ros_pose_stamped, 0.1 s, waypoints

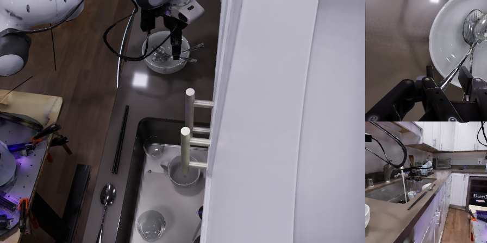R 577 373 117, 1 -15 -99, -16 98 -15, 40. Camera 697 -439 1135, -6 48 -87, 99 12 0
pose: {position: {x: 0.5768, y: 0.3730, z: 0.1169}, orientation: {x: 0.079, y: -0.994, z: 0.076, w: 0.001}}
gripper: {position: 0.0397}

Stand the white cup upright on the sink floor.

pose: {position: {x: 0.5742, y: 0.2755, z: 0.1110}, orientation: {x: 0.098, y: -0.994, z: 0.050, w: 0.001}}
gripper: {position: 0.0402}
